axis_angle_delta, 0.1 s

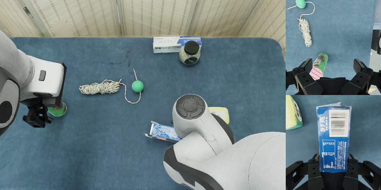R 320 -156 72, -4 -16 -99, -98 20 0, 46. L 340 253 333, 4 0 -100, -100 -1 -4, 85. Camera 164 -4 871, 37 3 -93, 6 -100 -1

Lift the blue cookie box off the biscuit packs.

right position: 1.2 2.5 0.7; rotation: -0.58 0.14 -0.80 5.0; gripper: 4.6
